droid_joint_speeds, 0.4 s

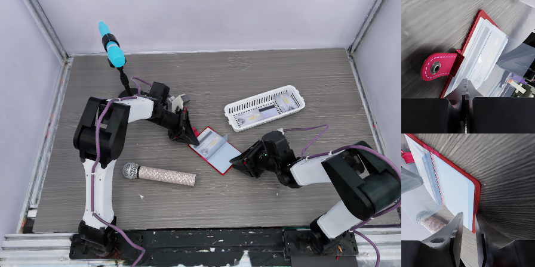R joints 28 91 22 25 -13 78, 254 -82 17, 51 54 -67, -46 -49 -74, 14. L joints -18 126 76 -24 50 -24, 335 47 18, -7 -79 -61, 0 -62 79, 0. Camera -166 14 960, 49 2 -87, -1 -100 -2

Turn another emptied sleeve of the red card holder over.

[0.00, 0.00, 0.00, 0.00, 0.00, 0.00, 0.85, -0.12, -0.11, -0.20, 0.44, 0.19, -0.33, 1.00]
